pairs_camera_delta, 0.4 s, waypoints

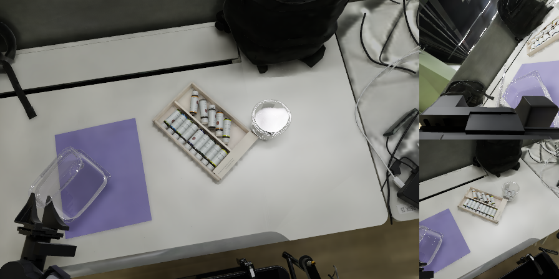R -440 155 930, 15 -96 25, 59 29 75, 41. Camera 1089, 0 -28 -96

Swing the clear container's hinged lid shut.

position x=+6 y=+10 z=+20 rotation rx=+0.0 ry=-16.0 rz=+2.6 grip=+1
